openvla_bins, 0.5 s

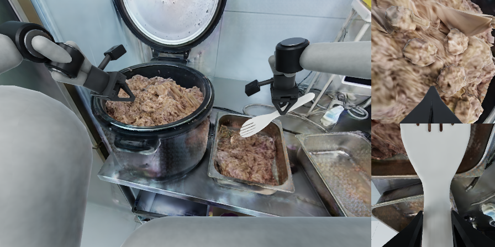R 315 -48 598, 28 74 62, 25 -68 69, 32. L -157 -75 531, 58 30 76, 76 15 -64, 0. Base. Camera 632, 0 -70 -71

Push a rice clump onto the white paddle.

127 65 64 147 88 169 0 128 128 128 128 128 128 0 128 128 128
